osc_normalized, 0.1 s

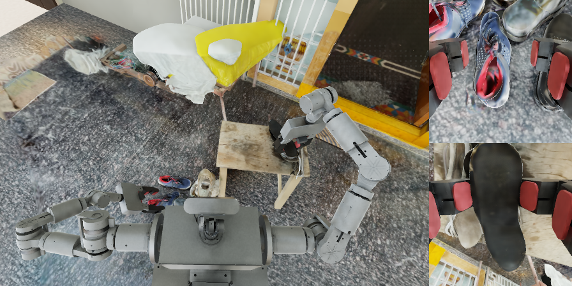R 469 -388 562, 11 2 -99, -24 97 0, 41. L 320 344 123, 22 -53 -82, -92 -39 0, 106. Camera -144 1 1586, 53 -1 -85, 1 -100 2

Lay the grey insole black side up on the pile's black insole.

[0.000, -0.003, 0.006, 0.000, 0.000, 0.000, 0.40, 0.000, 0.000, 0.000, 0.000, 0.000, 0.000, -1.00]
